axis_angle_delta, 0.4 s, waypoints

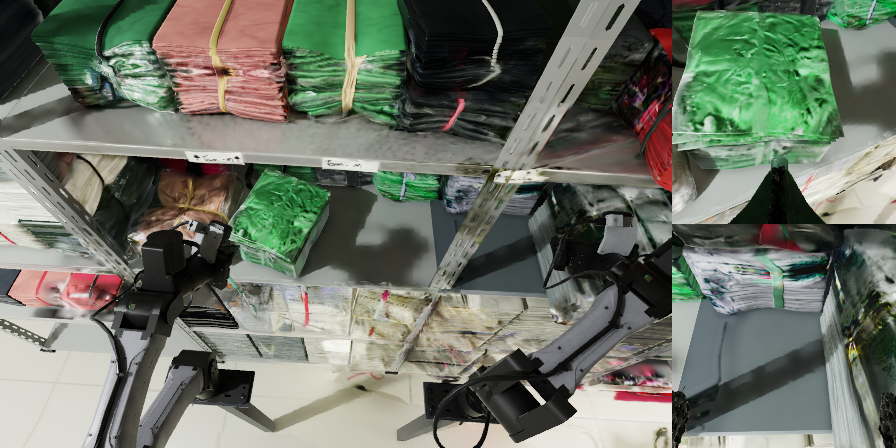R 265 -477 307, 83 -1 -56, -2 -100 -1, 94. L 235 246 255, 76 -36 -54, -40 -91 4, 2. Camera -147 1 954, 55 3 -83, 6 -100 1

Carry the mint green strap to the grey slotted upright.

right position: 0.0 0.0 0.0
left position: -0.8 -4.5 3.7; rotation: -0.15 -0.98 -0.14 6.9; gripper: 0.0
